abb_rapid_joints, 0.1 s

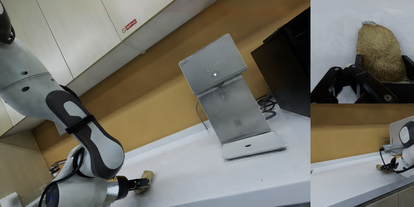R joints 4 10 12 -150 -155 140 -12, 518 107 16, 85 -2 -52, -3 -100 0, 66. Camera 37 -302 274, 93 36 4, 34 -83 -44
MoveAbsJ [3.7,9.8,11.8,-149.6,-155.3,140.4,-12.0], vmax, fine, tool0;
g_MoveTo 66.2;

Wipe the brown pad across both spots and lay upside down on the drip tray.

MoveAbsJ [7.7,11.1,15.3,-147.3,-152.9,140.4,-14.6], vmax, fine, tool0;
g_MoveTo 54.9;
